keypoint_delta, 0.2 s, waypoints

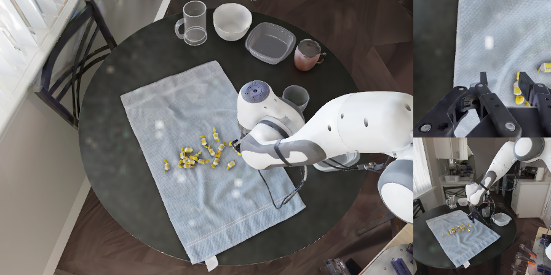R 149 1046 508, 10 99 6, -86 12 -50, 43. Camera 1116, 0 89 46, 100 0 0

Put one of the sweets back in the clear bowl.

R480518519480507490489497492
